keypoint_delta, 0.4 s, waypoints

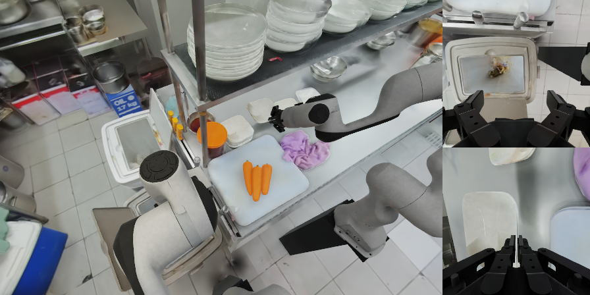R 262 784 630, -24 80 55, 31 60 -74, 3. L -99 650 155, 1 100 -1, 54 -1 -84, 85. Camera 946, 2 86 51, 100 -2 0

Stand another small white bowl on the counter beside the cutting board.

R540540520501503497499497503
